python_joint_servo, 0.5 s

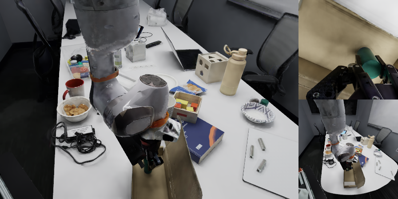R joints -5 33 0 -141 8 175 5, 443 -49 38, 0 0 -100, 33 95 0, 29. Camera 111 -326 632, 61 53 -59, 68 -74 4
arm.servo_j([-0.080, 0.578, 0.002, -2.468, 0.139, 3.060, 0.091])
arm.gripper.move(0.029)

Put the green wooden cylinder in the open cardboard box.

arm.servo_j([-0.072, 0.578, -0.003, -2.475, 0.139, 3.072, 0.094])
arm.gripper.move(0.053)
